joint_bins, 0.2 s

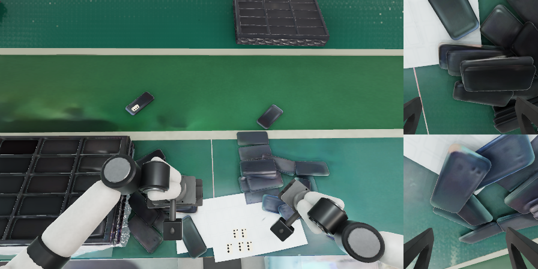R joints -32 73 -76 -149 -74 31 -87, 283 -171 109, 18 -28 -94, 75 66 -5, 69. L joints -4 73 -7 -141 -23 -52 -92, 302 180 139, -3 0 -100, 1 100 0, 90. Camera 187 128 754, 45 -3 -89, -4 -100 2

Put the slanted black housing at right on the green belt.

108 104 91 147 111 174 115 196 128 128 128 128 128 128 128 253
